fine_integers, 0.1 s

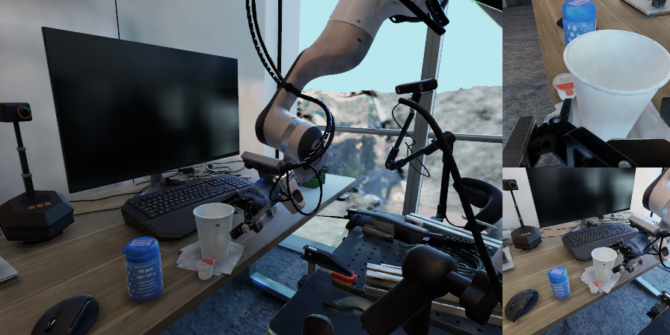R 541 201 60, 23 88 -40, 97 -25 2, 88. Camera 120 610 340, 61 -76 -23, -78 -63 0
54124,20095,6030,-17255,-13537,-11401,8820

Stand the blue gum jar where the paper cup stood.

52032,16699,8864,-17377,-13341,-11312,8820
